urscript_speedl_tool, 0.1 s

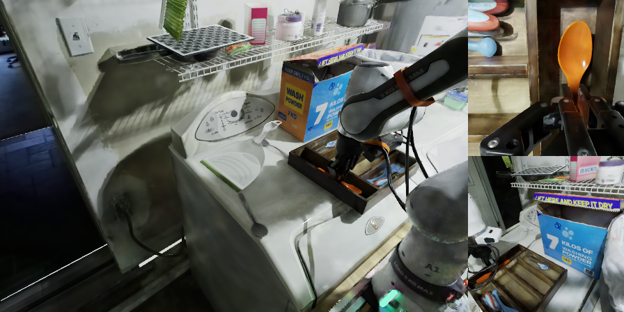R 316 534 612, 0 100 -2, -81 -1 -58, 13. Camera 569, 0 59 81, 100 0 0

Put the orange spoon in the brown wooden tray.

speedl(in_tool([0.000, 0.000, 0.000, 0.00, 0.00, 0.00]), a=5)
rq_move(247)
